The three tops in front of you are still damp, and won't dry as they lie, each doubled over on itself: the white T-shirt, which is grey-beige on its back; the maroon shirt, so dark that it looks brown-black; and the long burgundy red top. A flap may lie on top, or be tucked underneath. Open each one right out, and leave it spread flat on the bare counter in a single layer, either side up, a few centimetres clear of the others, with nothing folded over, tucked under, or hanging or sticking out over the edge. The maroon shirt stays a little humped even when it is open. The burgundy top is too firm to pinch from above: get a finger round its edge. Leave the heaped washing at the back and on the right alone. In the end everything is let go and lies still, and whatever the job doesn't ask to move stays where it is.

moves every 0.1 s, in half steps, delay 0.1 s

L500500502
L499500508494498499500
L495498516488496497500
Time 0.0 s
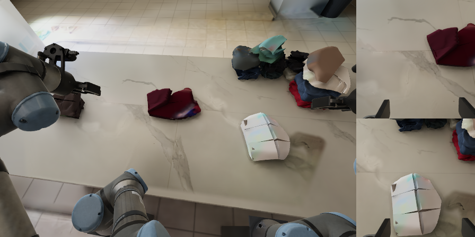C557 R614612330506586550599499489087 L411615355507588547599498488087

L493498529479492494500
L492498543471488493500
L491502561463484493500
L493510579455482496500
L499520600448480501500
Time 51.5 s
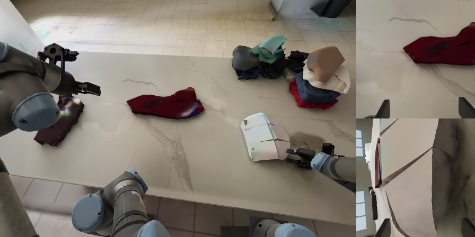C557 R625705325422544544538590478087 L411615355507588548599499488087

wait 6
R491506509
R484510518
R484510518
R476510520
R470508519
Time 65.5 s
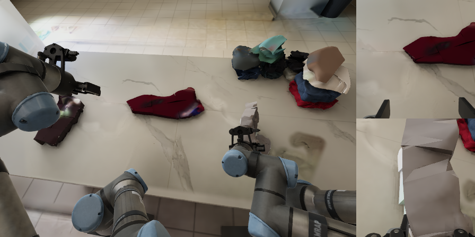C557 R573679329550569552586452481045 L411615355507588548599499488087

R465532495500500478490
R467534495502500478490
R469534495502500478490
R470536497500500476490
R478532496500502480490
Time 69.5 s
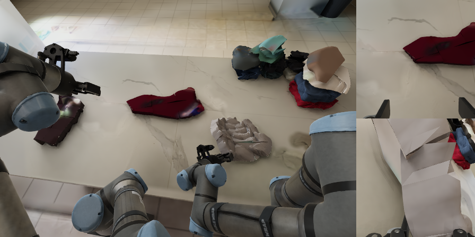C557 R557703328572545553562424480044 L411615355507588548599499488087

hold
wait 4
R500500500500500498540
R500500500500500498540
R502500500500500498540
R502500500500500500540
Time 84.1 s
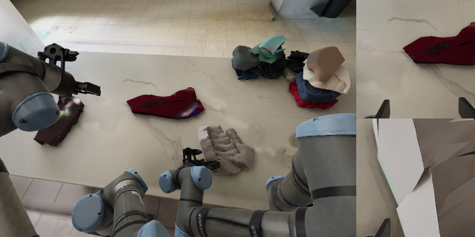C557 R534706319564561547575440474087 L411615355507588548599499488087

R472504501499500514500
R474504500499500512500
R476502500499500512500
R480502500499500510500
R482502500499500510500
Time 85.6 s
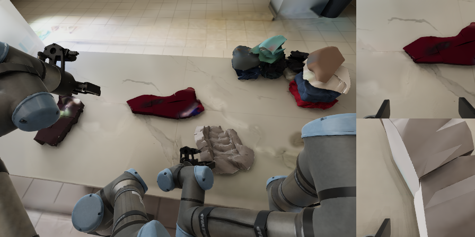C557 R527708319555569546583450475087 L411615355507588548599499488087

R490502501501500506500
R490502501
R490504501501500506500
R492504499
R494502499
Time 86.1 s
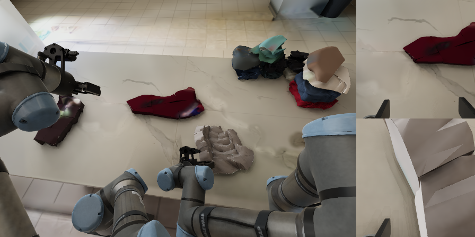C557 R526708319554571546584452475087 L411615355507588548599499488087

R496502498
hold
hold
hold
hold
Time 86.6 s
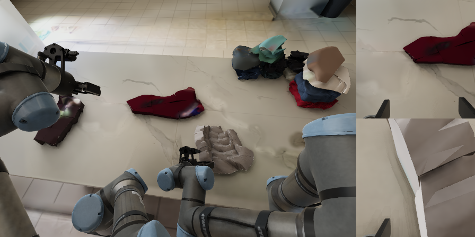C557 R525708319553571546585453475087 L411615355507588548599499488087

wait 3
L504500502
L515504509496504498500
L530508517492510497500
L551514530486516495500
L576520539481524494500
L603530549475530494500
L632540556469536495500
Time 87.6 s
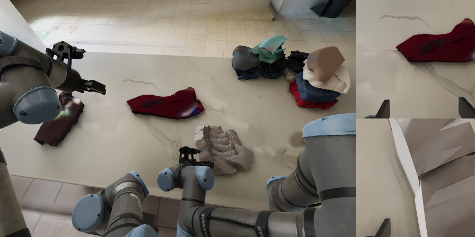C557 R525708319553571546585453475087 L418617358512590541598495480087

L660552560466542497500
L690564559462548499500
L722578552458552504500
L751592540457556510500
L701576526467544509500
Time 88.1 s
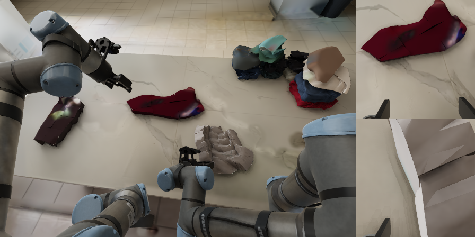C557 R525708319553571546585453475087 L445626367521596519591489459087

L720586508467546515500
L740598488470548519500
L693580484475538516500
L724596464476542520500
L743612438476546524500
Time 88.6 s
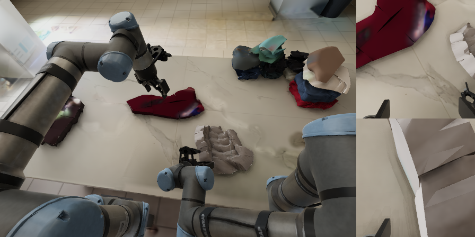C557 R525708319553571546585453475087 L478639368515599499580487441087

L698592444482538522500
L717608418482542526500
L727618393482544528500
L681596409488536523500
L691606386488538525500
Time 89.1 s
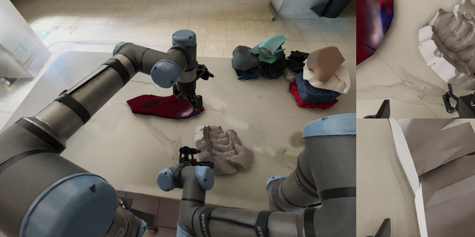C557 R525708319553571546585453475087 L511655357501599487566490426087

L689614366490540527500
L647590390494532521500
L645596374496534522500
L635594371498532522500
L627594368498532522500
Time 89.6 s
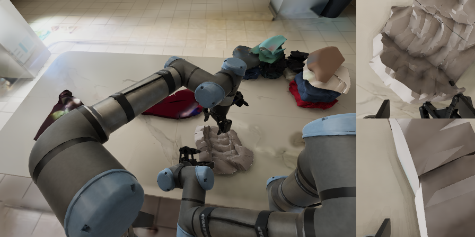C557 R525708319553571546585453475087 L535669339486598484553494415087

L609584378500528520500
L582566402499522514500
L552544435499514510500
L531526461501508506500
L514514481
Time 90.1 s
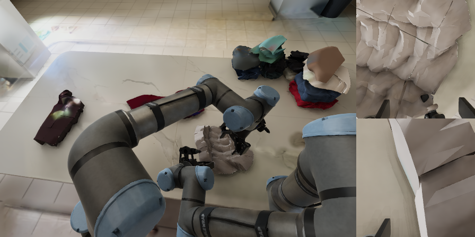C557 R525708319553571546585453475087 L548680324476596486543497410087

L507506491
L504504496
hold
hold
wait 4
L496510500500500500460
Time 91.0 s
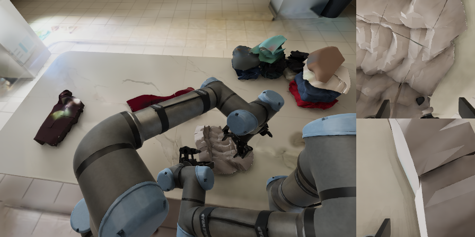C557 R525708319553571546585453475087 L549681323475596487542498409087

L494522499500500500460
L490534497498500500460
L486542497
L488538497498500500460
L488540497498500500460
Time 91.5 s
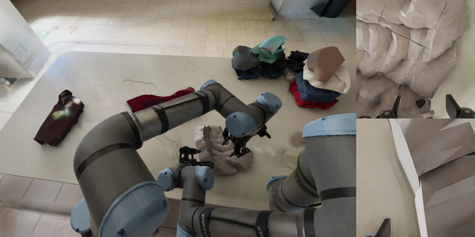C557 R525708319553571546585453475087 L548684323475596486542498409047

L488542497500500500460
L486544497500500500460
L486548497500500500461
L486540497500500500475
L486540497500500500489
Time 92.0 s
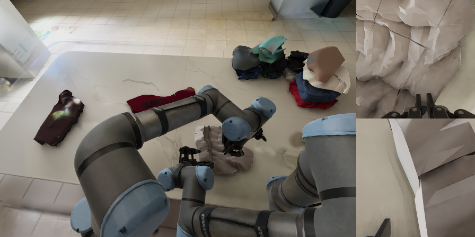C557 R525708319553571546585453475087 L547691322476596486542498409007

L488538497500500500493
L488538497
L488538497
L488536497
L488532497
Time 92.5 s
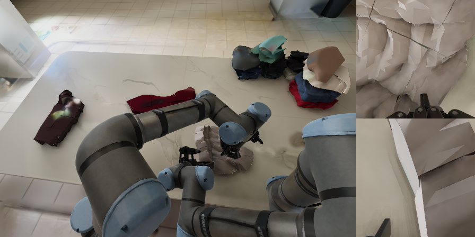C557 R525708319553571546585453475087 L545696322476596487542498409000

L490526497
L492524499
L492522499
L492520499
L492520499
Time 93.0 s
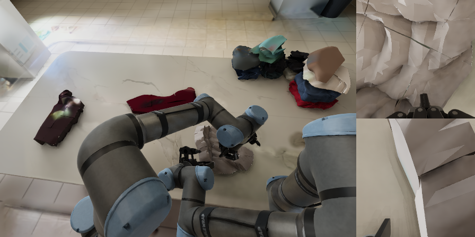C557 R525708319553571546585453475087 L544700322476596487542498409000

L494518499
L494516499
L494516499
L494514499
L494514499
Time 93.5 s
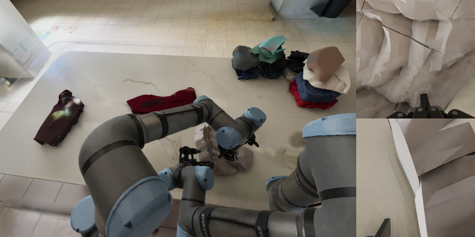C557 R525708319553571546585453475087 L544702321476596487542498409000

L496512498
L496512498
L496510498
L496510498
L496510498
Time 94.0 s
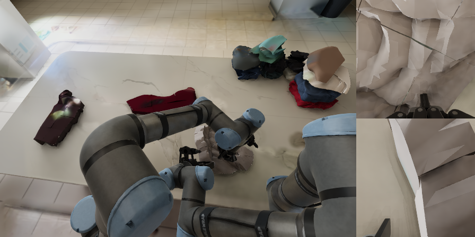C557 R525708319553571546585453475087 L543703321476596487542498409000

L496510498
L496510498
L494510499
L494510499
L494510499
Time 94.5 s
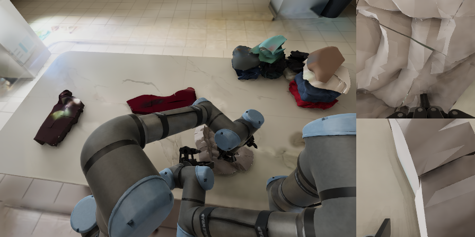C557 R525708319553571546585453475087 L543705321476596487542498409000

L496508498
L496508498
L496506498
L496506498
L496504498
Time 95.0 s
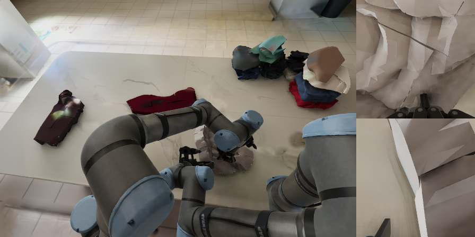C557 R525708319553571546585453475087 L543705321476596487542498409000

L498502498
L498502500
hold
R496498500498500504500
R494498501499500506500
R492496499499500508500
R490496499499500510500
R490496499499500510500
R490496499501500510500
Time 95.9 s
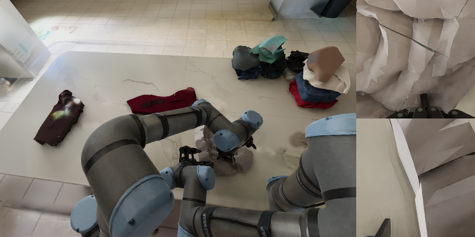C557 R524708319551573546586456475087 L543706321476596486542498409000

R492496501501500508500
R492496501501500508500
R492496499499500508500
R492496499499500508500
R492496499499500508500
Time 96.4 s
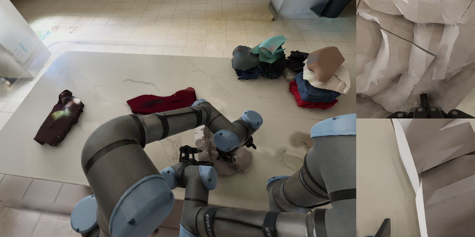C557 R523707319548575545588459475087 L542706321476596486542498409000

R492496499499500508500
R492496499501500508500
R492496499501500508500
R494496501501500506500
R496498500
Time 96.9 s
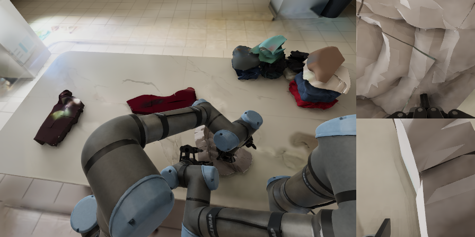C557 R522707319545577545589463475087 L542706321476596486542498409000

hold
hold
hold
hold
R495492494
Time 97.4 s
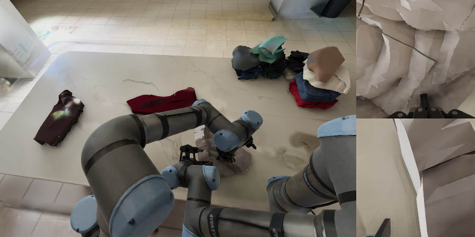C557 R522707319544578545590464475087 L542706321476596486542498409000

R491484491
R491484491
R491486493
R494490497
R494494499
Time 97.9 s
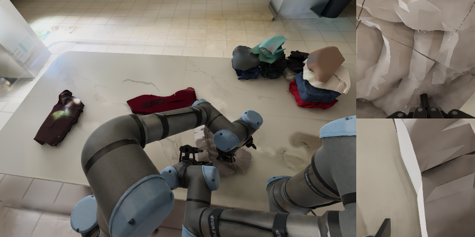C557 R521705318544578545590464475087 L543706321476596486542498409000

R496496498
R496498500
hold
hold
R494494497
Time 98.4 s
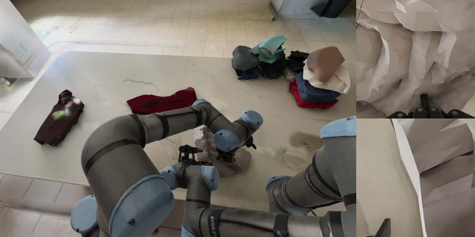C557 R521705318544578545590464475087 L543706321476596486542498409000

R489486491
R491486491
R491490493
R492494497
R494496499
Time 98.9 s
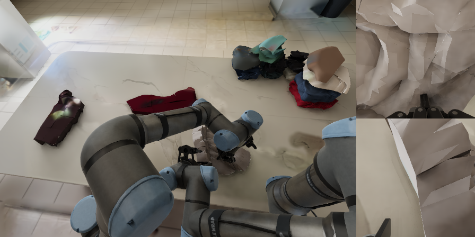C557 R520703317544577545590463475086 L543705321476596486542498409000

R494498499
R496500500
R496500500 L498504500
R496500500 L498504500
R496500500
R496500500
R496502500
R496502500
R496502500
R496502500
R491494495
R487486491
R487486491
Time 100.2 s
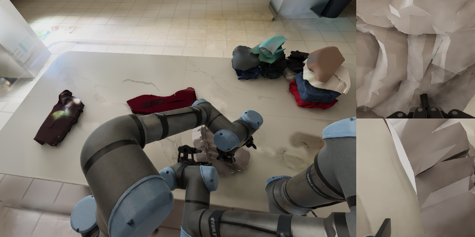C557 R520702316545577545590463475086 L543705321476596486542498409000

R487488493 L498504500
R489492495 L498506500
R492494497 L500508502
R494498497 L500510502
R494498499 L500510502
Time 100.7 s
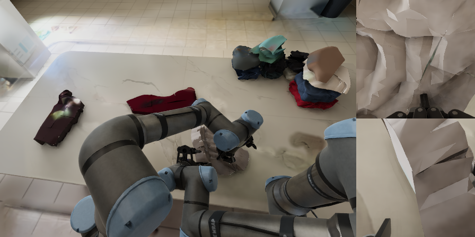C557 R519701316544577545590463475086 L542705320476596486542498409000

R494500499 L500510502
R494500499 L502508502
R494500501 L500508502
R494500501 L500508502
R496500500 L500508502
R496500500 L502508502
R496500500 L502508502
R496500500 L500508502
R496500500 L500508502
R496500500 L500508502
R494496499 L500508502
R491494495 L500508502
R491494495 L500508502
R492494497 L500508502
R492496497 L500510502
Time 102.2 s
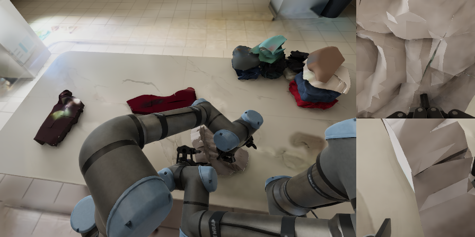C557 R519700315545577545590463475086 L542705320476596486542498409000

R492498499 L500510502
R494498499 L502512502
R494500501 L502512502
R494500501 L502510502
R494500501 L500510502
R494500501 L500510502
R496500500 L500510502
R496500500 L502510502
R496502500 L502510502
R496502500 L502510502
R496502500 L500510502
R496502500 L500510502
R496502500 L500510502
R494498499 L500510502
R491494495 L502510502
R491494495 L502510502
R492494497 L500510502
R492494497 L500510502
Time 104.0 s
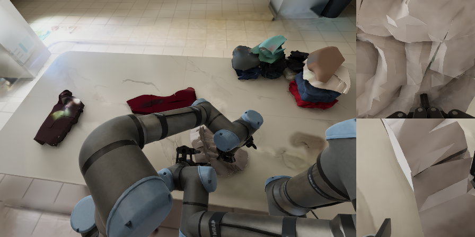C557 R518699315545577545589463475086 L542705320476596486542498409000

R492496499 L500510502
R494498499 L502512504
R494498499 L502512504
R494498499 L502512504
R494500499 L500510502
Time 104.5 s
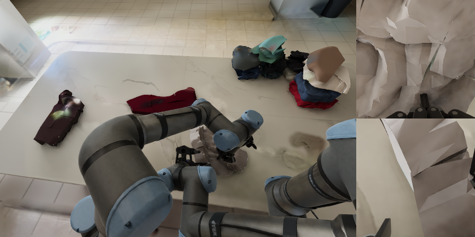C557 R518699314544577545590463475086 L542705320476596487542498409000

R494500501 L500512502
R494500501 L502512504
R496500500 L502512504
R496500500 L502512502
R496500500 L500510502
R496500500 L500510502
R496500500 L500510502
R496500500 L500510502
R496500500 L505500506
R496500500 L509488509
R496500500 L513478511
R496502500 L513468513
L515460513
R500504502 L515456515
R502504502 L515454515
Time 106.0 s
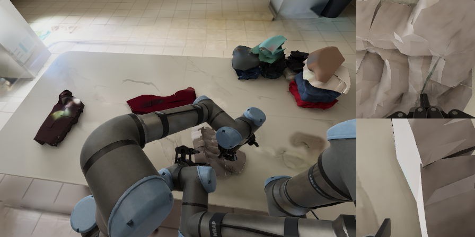C557 R517698314543578545590464475087 L544701322475596486542498409000

R502504502 L515452515
R502502502 L513452515
R502502500 L513452515
L510452517498496498540
L506450518498492496540
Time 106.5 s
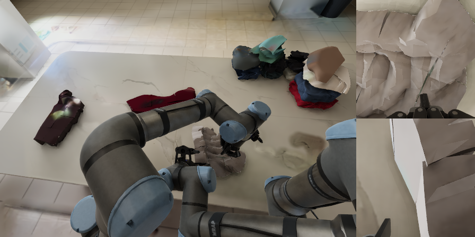C557 R517699314544578545590464475087 L546694324475596486542498409000

L504450518496490496540
L502450518495488494540
L500454518495488494540
L496454518495484494540
L492456519495480492540
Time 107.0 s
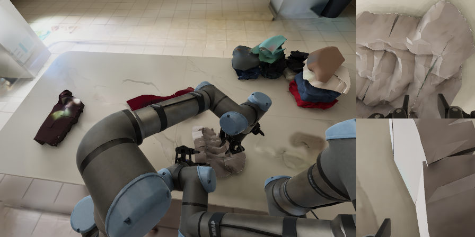C557 R517699314544578545590464475087 L547688327478596483547495412040

L488456519493478493540
L486454519493476491539
L486458519493478491525
L486458519493476491511
L484458520493476491507
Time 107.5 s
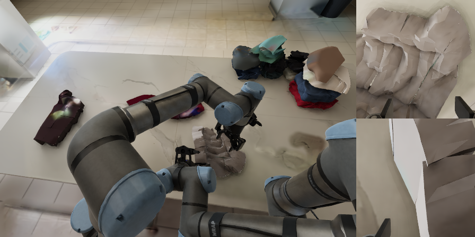C557 R517699314544578545590464475087 L545682329485596477556490418085

L484458520493476491500
L482458520493476491500
L482460518493476493500
L482460518493476493500
L480460518493476491500
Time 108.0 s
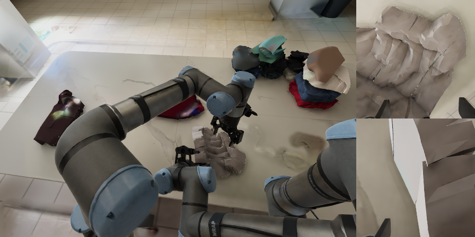C557 R517699314544578545590464475087 L543676332492596472566484426088

L478460520493474491500
L478460520491474491500
L480464518493476491500
L475468516493476491500
L471470515493474491500
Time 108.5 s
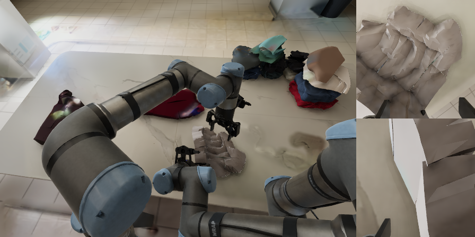C557 R517699314544578545590464475087 L540670335501595468574478436088

L467472513491472491500
L465474513491472491500
L463480511491472489500
L459484510491472489500
L457490508491472489500
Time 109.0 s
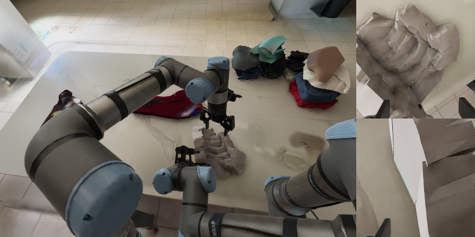C557 R517699314544578545590464475087 L535667337510593465581472448088

L455492508491472489500
L462494505493476491500
L460498506493478493500
L460502504495478492500
L458504502495478492500
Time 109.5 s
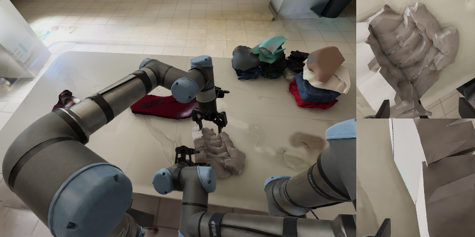C557 R517699314544578545590464475087 L528666338519591463585466460088

L454506502493476491500
L454506502493476491500
L454506502493476491500
L456506502493478491500
L458506502493478493500
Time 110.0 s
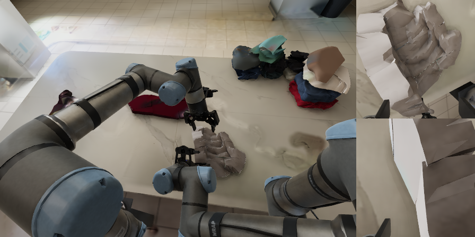C557 R517699314544578545590464475087 L522667339528588462588461472088

L460506502495480492500
L462504501495482492500
L466504501495482494500
L472504501495486494500
L474502500495486494500
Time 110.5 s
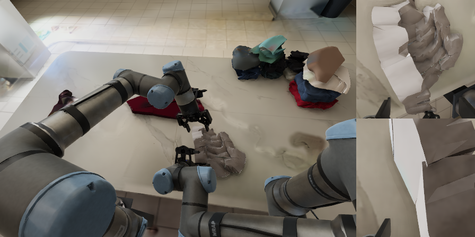C557 R517699314544578545590464475087 L516668339535586463588457483088

L476502500498488496500
L478502500498488496500
L480502500498490496500
L482502500498490496500
L482502502498492496500
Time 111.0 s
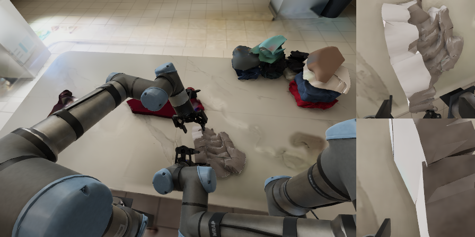C557 R517699314544578545590464475087 L513669339539585464588455488088

L484502501498492496500
L486502501498492496500
L488500501498494498500
L488500501498494498500
L490500501
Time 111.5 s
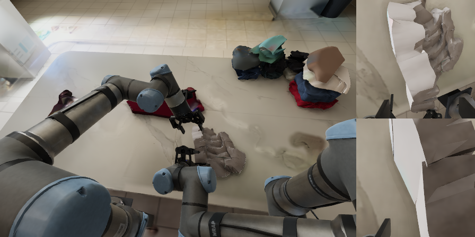C557 R517699314544578545590464475087 L510669339541584464588453492088

L490500499500496498500
L490500499500496498500
L490500499
L492500501500496498500
L492500501500496498500
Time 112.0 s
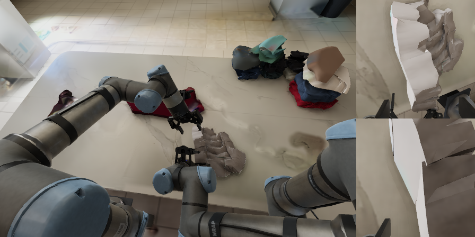C557 R517699314544578545590464475087 L509669339543583465588453494088

L492500501498494498500
L492500501
L492500501
L492500501500496498500
L492500499
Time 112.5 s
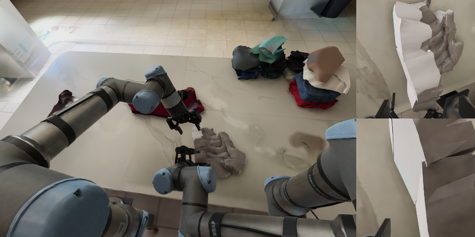C557 R517699314544578545590464475087 L508669339544583465588452496088

L494500499
hold
hold
hold
hold
